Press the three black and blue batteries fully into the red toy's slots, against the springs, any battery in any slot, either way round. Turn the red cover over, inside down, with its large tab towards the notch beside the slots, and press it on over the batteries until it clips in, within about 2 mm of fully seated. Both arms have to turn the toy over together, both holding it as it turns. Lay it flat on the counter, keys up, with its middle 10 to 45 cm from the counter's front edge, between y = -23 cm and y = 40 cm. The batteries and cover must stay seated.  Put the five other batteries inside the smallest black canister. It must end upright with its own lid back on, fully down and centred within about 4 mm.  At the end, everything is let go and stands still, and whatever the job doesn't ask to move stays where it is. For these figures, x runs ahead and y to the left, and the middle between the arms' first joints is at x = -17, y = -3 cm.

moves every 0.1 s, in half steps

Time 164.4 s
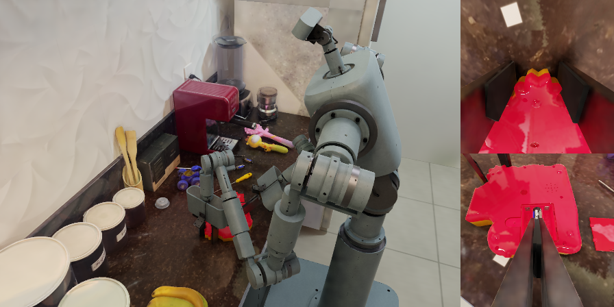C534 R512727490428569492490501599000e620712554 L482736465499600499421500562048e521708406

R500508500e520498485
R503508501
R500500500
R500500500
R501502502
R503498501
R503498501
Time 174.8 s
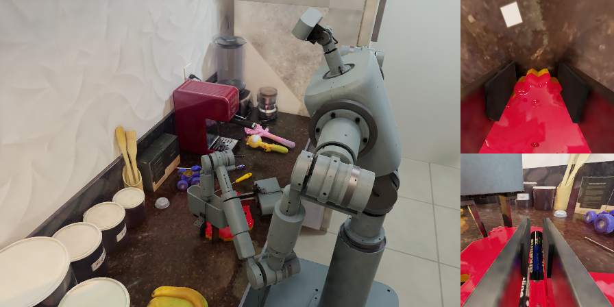C534 R501718492401511487487500599013e643711561 L483736465500600499423501563048e521708406

R499516492498492496490e495502513
R499508498e499500507
hold
hold
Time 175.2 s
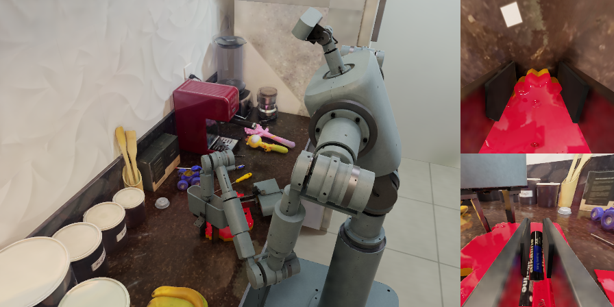C534 R502720491402512484484501599013e643711563 L483736465500600499423501563048e521708406

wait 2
R503510501
R504518500502496499490
R502514499
R501508502e525492477
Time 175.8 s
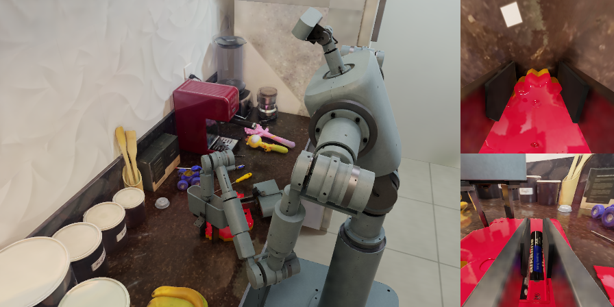C534 R502722491402512483482500598013e643711564 L483736465500600499423501563048e521708406

R504508500e533490469
R508508503
R509504501
R503502501498500501514
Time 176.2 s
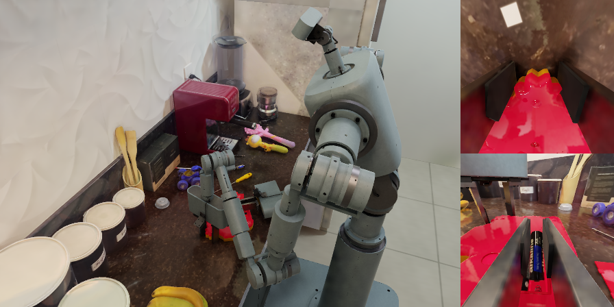C534 R503723492402512483483500598016e647710560 L483736465500600499423501564048e521708406

R500502500500500500507e509496490
Re508496488
hold
hold
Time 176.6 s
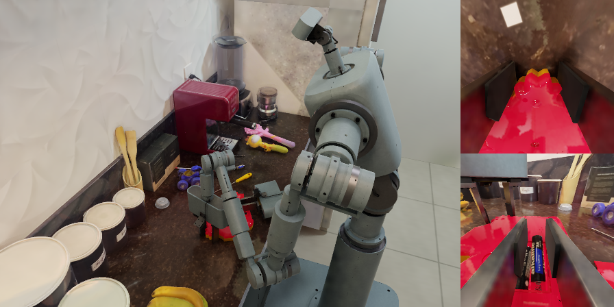C534 R503723492402512483483500598020e648710559 L483736465500600499423501564048e521708406

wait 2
R496496500501500487500
R489494500504502472500
R486490503503504471500
R486486497503502471500
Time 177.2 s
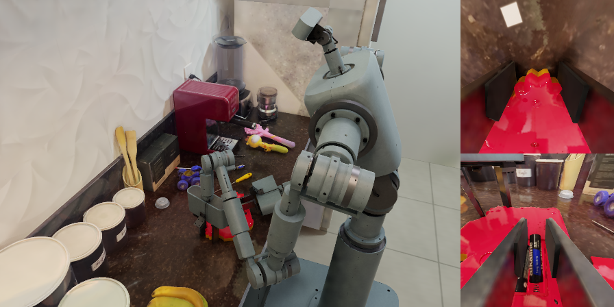C534 R502724492407533485484500599020e643711556 L483736465500600499423501564048e521708406

R484486498503502471500
R484486498501502471500
R484486498503502471504
R484484498503502471500
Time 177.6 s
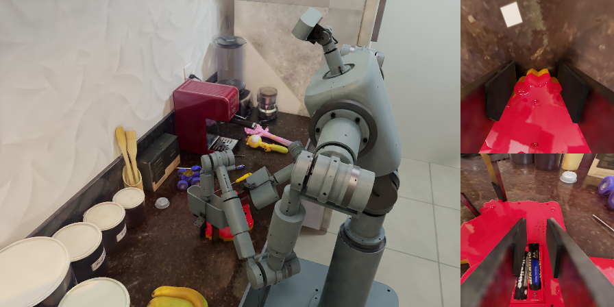C534 R499723492417555488486500599023e630711549 L483736465500600499423501564048e521708406

R484484498503502471500
R482486499504502472500
R488488496501502487500e451494481
R495492498e479502507
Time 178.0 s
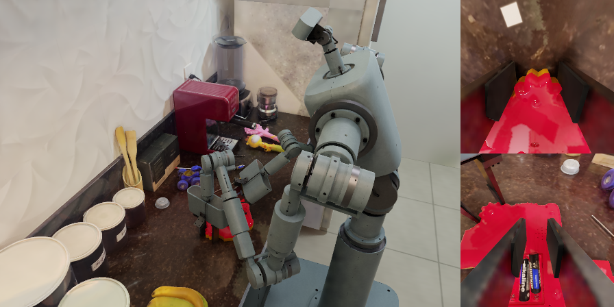C534 R496720492426567491488501599023e619709541 L483736465500600499423501564048e521708406

hold
hold
hold
R508510499500500500508
R514518498500500500508
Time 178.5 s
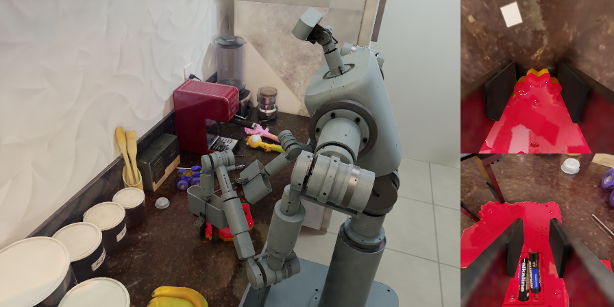C534 R497722492426567490488500599031e619709543 L483736465500600499423501564048e521708406

R516520498
R514518498e500508526
R514516498e494508528
R511514500
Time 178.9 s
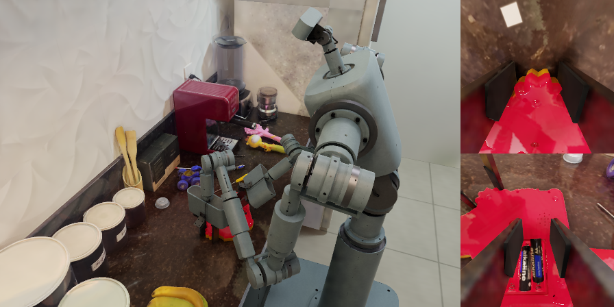C534 R500726492426567491488500599031e621710546 L483736465500600499423501564048e521708406

R507510501
R501504502500500500489
R499500503500502500489
R500500504500502500491e483504518
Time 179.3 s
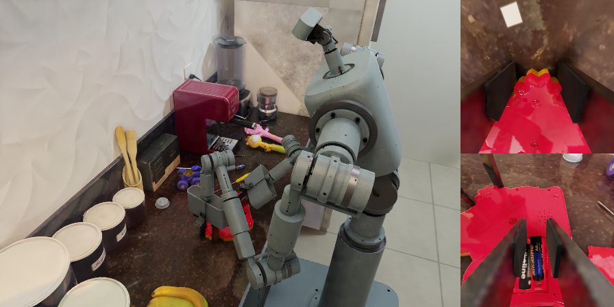C534 R500726492426567491488500599022e621711547 L483736465500600499423501564048e521708406

R500500506500500500493e482506525
R496496506
hold
R501500497500500500507
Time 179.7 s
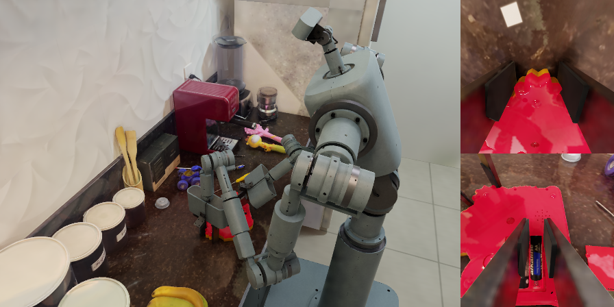C534 R501726492426567491488500599018e619711549 L483736465500600499423501563048e521708406

R500498496500500500507
R483478496
R468458496
R477470497e461496499
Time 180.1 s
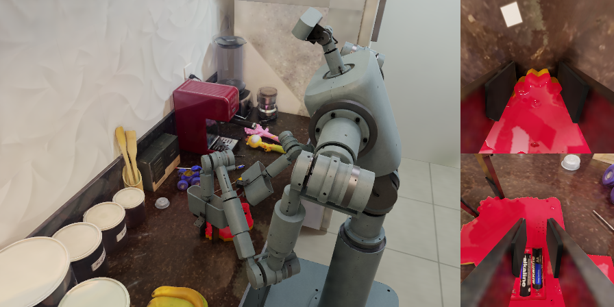C534 R498722492426567491488500599023e615710547 L483736465500600499423501563048e521708406

R492492497e480500510
hold
hold
hold
hold
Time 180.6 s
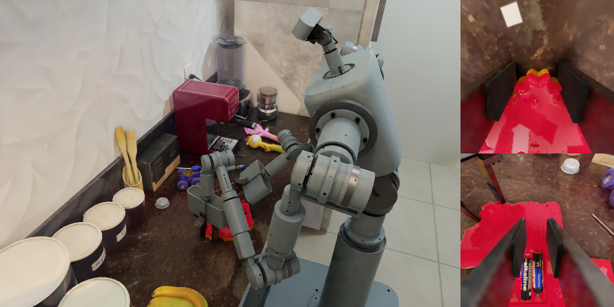C534 R496721492426567491488500599023e612710548 L483736465500600499423501563048e521708406

R500500500500500500477
R500500500500500500477
R500500500500500500494
hold
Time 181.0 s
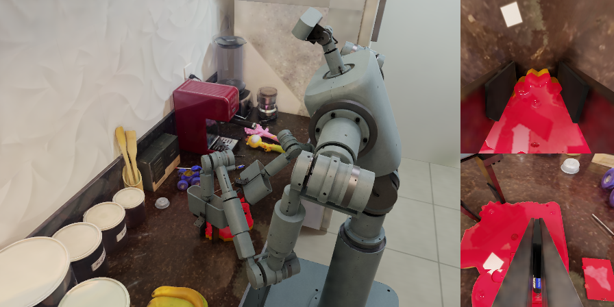C534 R496721492426567491488500599000e612710548 L483736465500600499423501563048e521708406

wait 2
R502508499
R506516498
R506518500
R504516500e493504520
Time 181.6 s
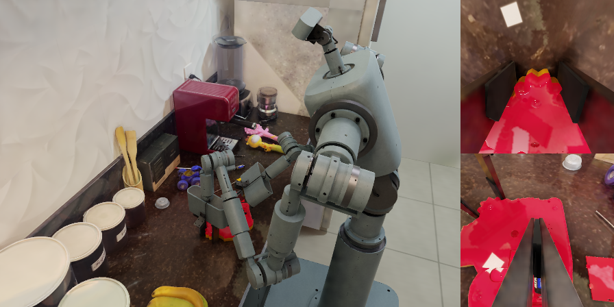C534 R497723491426567491488501599000e614711550 L483736465500600499423501563048e521708406

R507510501e491504521
R509504501
R512504502
R512504502
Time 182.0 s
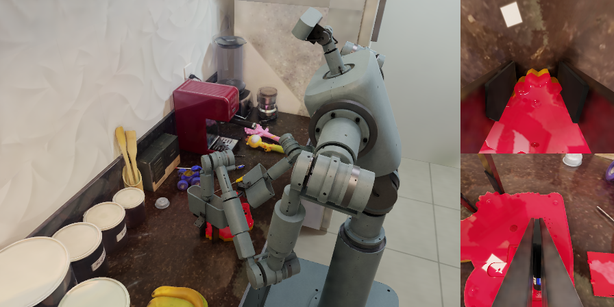C534 R499724491426566491488500599000e614711552 L483736465500600499423501564048e521708406

R509506501
R509506501
R506506500
R502510499
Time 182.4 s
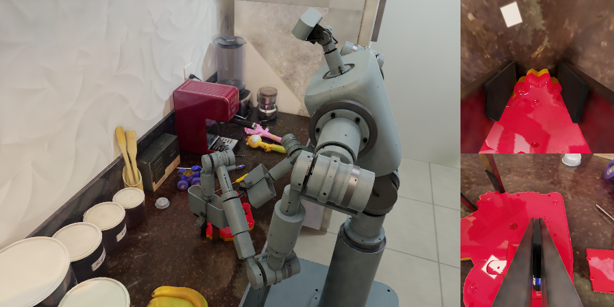C534 R500725492425566491488500599000e615712553 L484736466500600499424501564048e521708406

R501510502e496502510
R501508502e496502510
R500508500
R502508499
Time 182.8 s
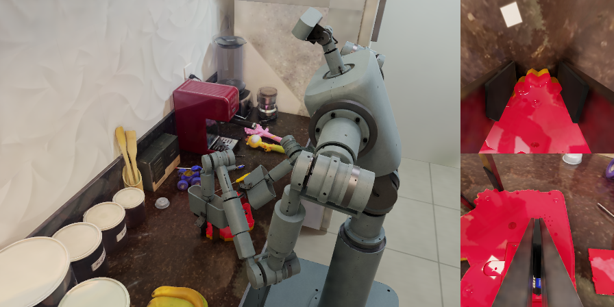C534 R500726492425566491488500599000e614712554 L484736466500600499424501565048e521708406

R502508499
R501508502
R503508501
R502510499
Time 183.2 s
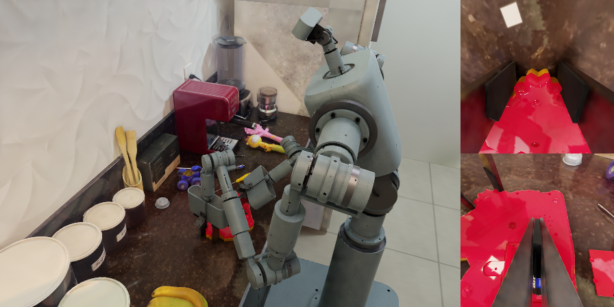C534 R499726491424565491488500599000e615712554 L483736465500600499423501564048e521708406

R500500500
R500500500
R500504500
R501500502
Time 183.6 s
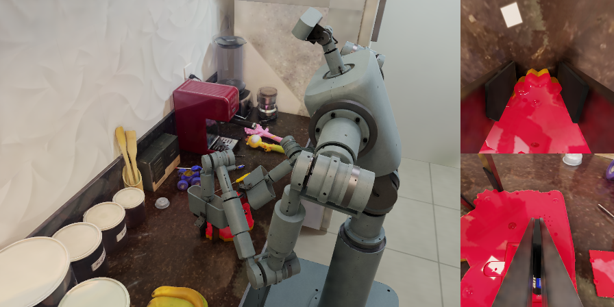C534 R499726491425565491488500599000e614712554 L483736465500600499423501564048e521708406

R503500501
R503500501
R501498502
R498498501
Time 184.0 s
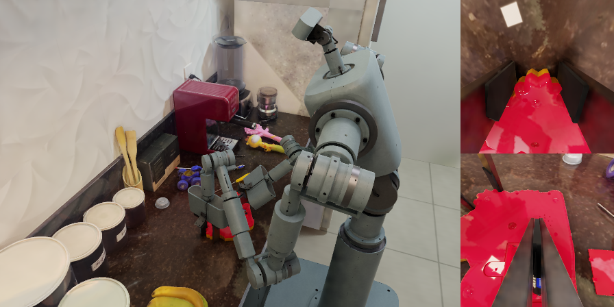C534 R499726492425566491488500599000e614712554 L484736466500600499423501564048e521708406

hold
R499492498
R499482498
R508488499
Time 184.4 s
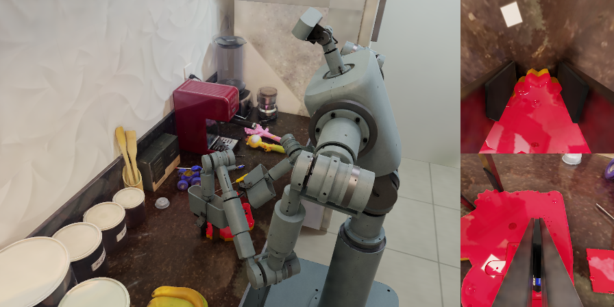C534 R500725492426566491488500599000e614712554 L484736466500600499423501564048e521708406

R515498500
R509510501
R503520501
R503492501
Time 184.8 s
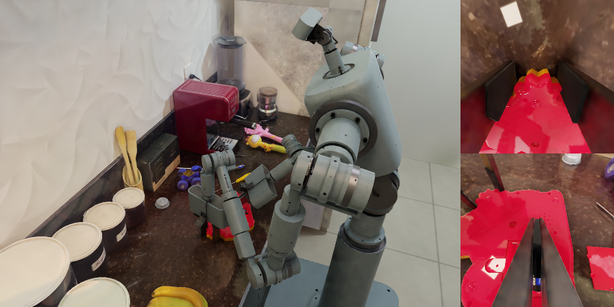C534 R501725492425566491488500599000e615712554 L484736466501600499424501565048e522708406

R504462500
R517446493501500502540
R531442487501500502540
R520470490498498501540
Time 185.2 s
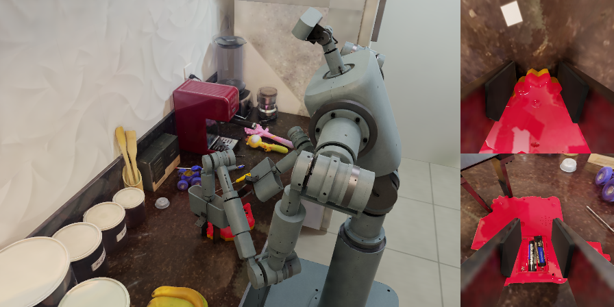C534 R505717491426567492489499599036e615711550 L484736466501600499423501564048e522708406

R503492497498500501520
hold
hold
hold
hold
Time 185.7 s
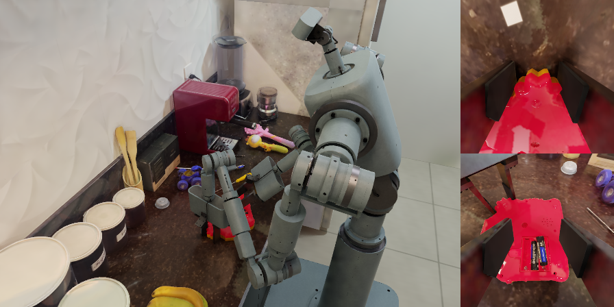C534 R506715490425566491488500599055e615711550 L484736466501600499423501564048e522708406

R494506500500500500485
R488510503499500498485
R486508503499500498495
R486506503
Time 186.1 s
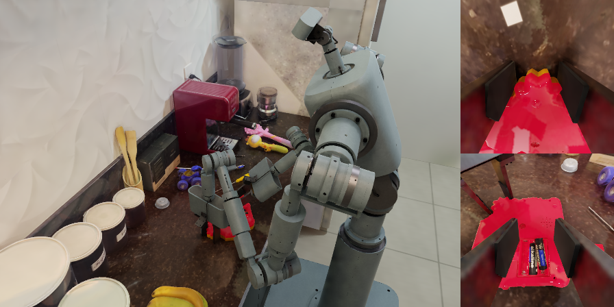C534 R504717491426567491488501599042e614711550 L484736466501600499423501564048e522708406

R488506503
R490506502
R493504503
R493504503502500499484e485500511
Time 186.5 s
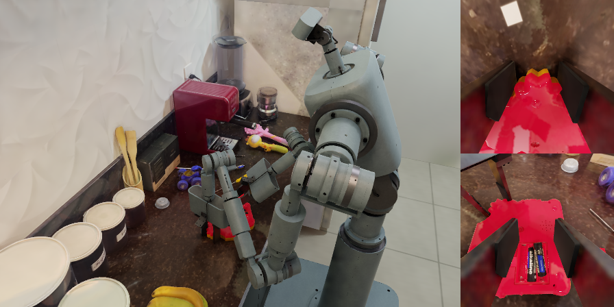C534 R502718491426567491488501599036e613711551 L484736466501600499423501564048e522708406

R492506501502500499484e483500511
R492504501500500500495
R494504502
R494502502
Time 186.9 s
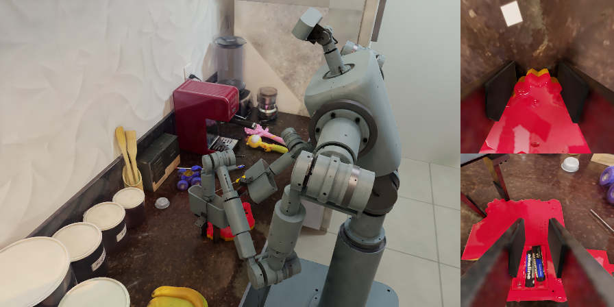C534 R501719491426567491488500599027e610711552 L484736466501600499423501564048e522708406

R494502502
R494502502
R496502502
R496504500
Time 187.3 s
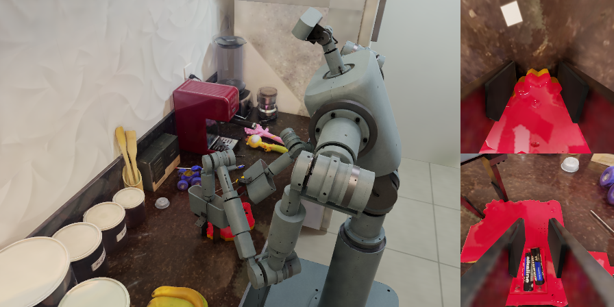C534 R500720491426567491488500599027e610711552 L484736466501600499423501564048e522708406

R496504500e489500511
R496502502e487500512
R494500502
R496502502
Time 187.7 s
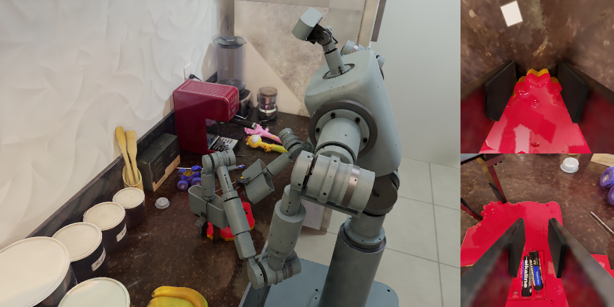C534 R498720492426567491488500599027e608711554 L484736466501600499423501564048e522708406

R496502502
R496502502
R496502502
R496502500
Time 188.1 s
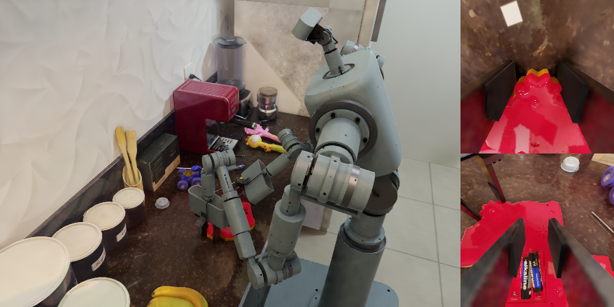C534 R498721492426567491488500599027e608711554 L484736466501600499423501564048e522708406

R497502499
hold
hold
hold
R508508499500500500507
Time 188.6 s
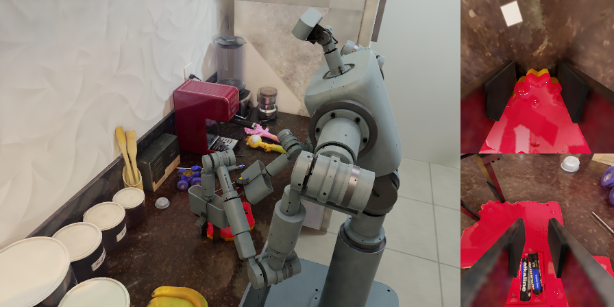C534 R498721492426567491488500599029e608711554 L484736466501600499423501564048e522708406

R514518498500500500507
R517520499
R517518499
R514516498
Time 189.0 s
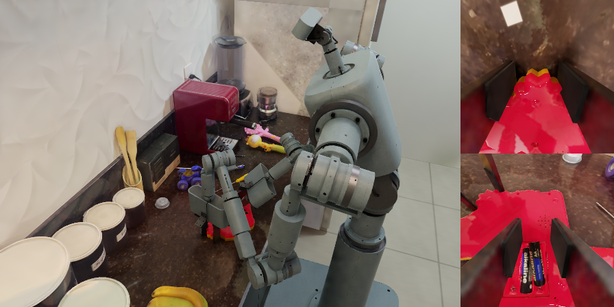C534 R501725492427567491488500599033e611712556 L484736466501600499423501564048e522708406

R510512498
R503506501500500500488
R500502504500500500488
R500500506500500500490
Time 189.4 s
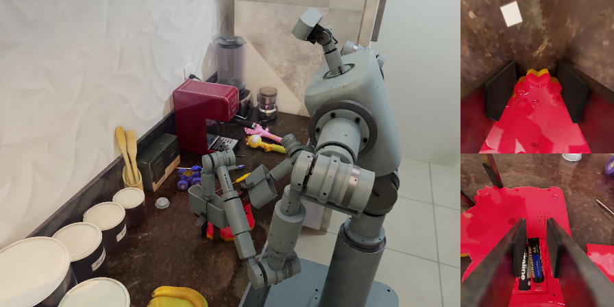C534 R501726492426567491488500599021e612712556 L484736466500600499423501564048e522708406

R499500509500500500492
R500500506
R499500503
R499500498500498500507
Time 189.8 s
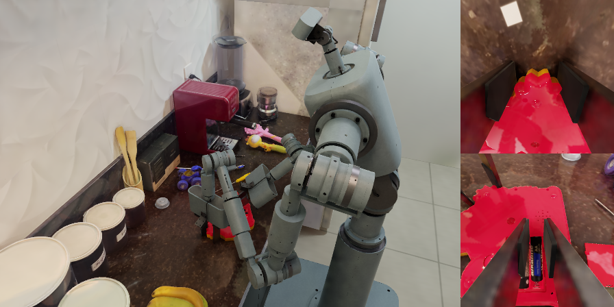C534 R502726492426567491488500599018e612712557 L484736466500600499423501564048e522708406

R500500496500498500507
R484480498e488494477
R466460497e466490469
R478472494
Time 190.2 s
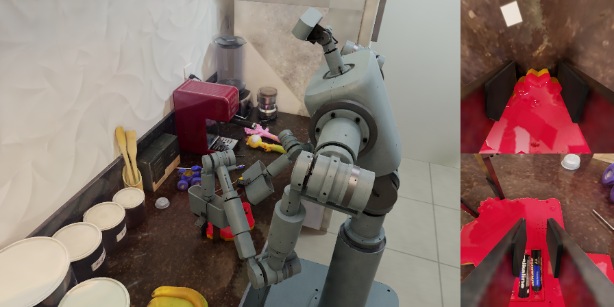C534 R498721492426567490487500599023e609711554 L484736466500600499423501564048e522708406

R495490498
hold
hold
hold
R500500500500500500477
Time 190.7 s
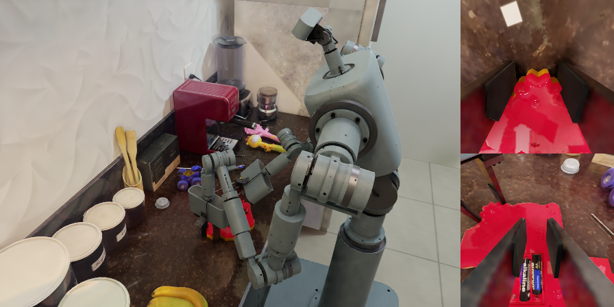C534 R497720492426567490488500599014e608711554 L484736466500600499423501564048e522708406

R500500500500500500477
R500502500500500500495
hold
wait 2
R502508499
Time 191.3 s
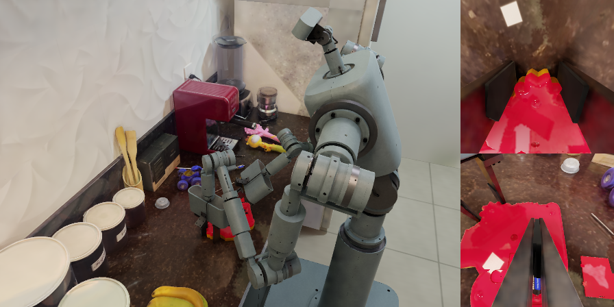C534 R497721492426567490488500599000e608711554 L484736466500600499423501564048e522708406

R506514498
R507516497502502499500
R507518497
R504510498
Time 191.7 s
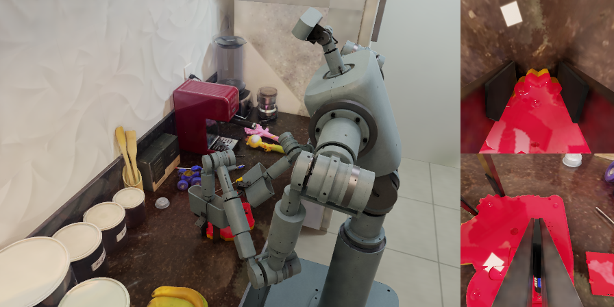C534 R499724491426567491488500599000e610711554 L484736466500600499423501564048e522708406

R506504500
R511504500
R512504502
R512504502
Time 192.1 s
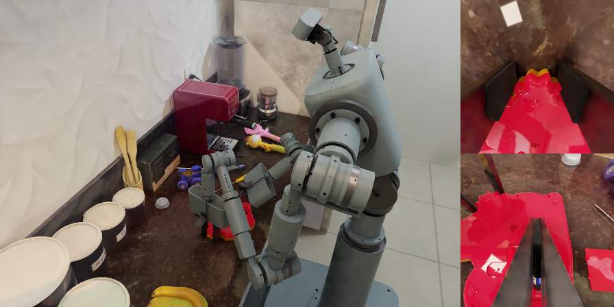C534 R500724492426567492488500599000e612712555 L484736466501600500423501564048e522708406

R509506501
R509506501
R506506500
R502508499
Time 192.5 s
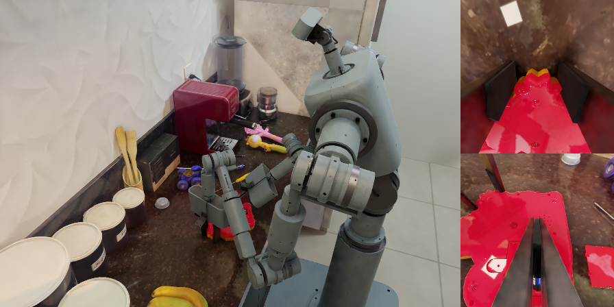C534 R501725492425566491488500599000e613712555 L484736466501600500424501565048e522708406

R500510500
R502510499
R503510501
R503508501
